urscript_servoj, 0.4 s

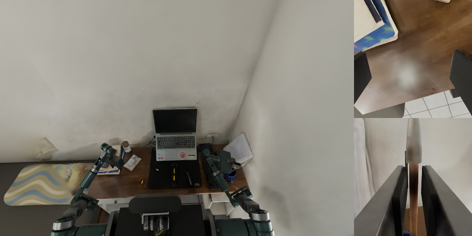R joints -63 80 64 -93 -65 131 76, 428 -512 217, -16 -94 -30, -99 17 0, 11. L joints -119 -71 120 -102 -33 116 -15, 491 402 136, 0 0 -100, -34 -94 0, 62. Camera -105 -67 1266, 70 -1 -71, -3 -100 -2
servoj([-1.1083, 1.3971, 1.1156, -1.6153, -1.1286, 2.2892, 1.3190]) # right
rq_move(220) # right
servoj([-2.0685, -1.2389, 2.0865, -1.7739, -0.5679, 2.0241, -0.2692]) # left
rq_move(56) # left

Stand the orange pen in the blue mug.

servoj([-1.1166, 1.4105, 1.1045, -1.5725, -1.1298, 2.2704, 1.3585]) # right
rq_move(255) # right
rq_move(57) # left
